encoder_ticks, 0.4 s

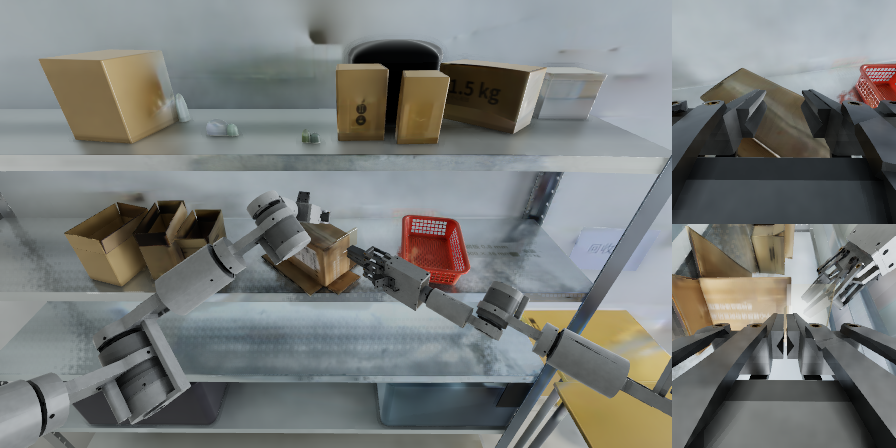R joints 136 -65 -133 -75 12 3 -51, 748 -43 128, 69 73 0, 0 1 100, 3. L joints 27 102 -57 -65 8 78 -47, 837 66 185, 80 -16 -57, -19 -98 0, 40. Torso joints 323. Base. Camera 100 1 652, 83 0 -55, 0 -100 0
3590,1305,535,1190,2183,2085,1464,3,2354,3206,1399,1305,2134,2930,1518,40,323,0,0,2048

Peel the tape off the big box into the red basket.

3563,1274,598,1167,2146,2159,1558,0,2354,3206,1399,1305,2134,2929,1519,41,323,0,0,2048
